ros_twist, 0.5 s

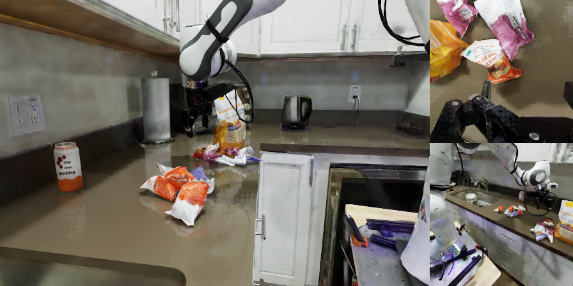R 624 -311 114, 9 -26 -96, 21 95 -24, 88. Camera 237 529 282, 35 -91 -22, -93 -36 0

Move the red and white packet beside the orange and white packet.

twist: {linear: {x: 0.051, y: -0.086, z: -0.101}, angular: {x: 0.13, y: 0.02, z: 0.05}}
gripper: {position: 0.088}
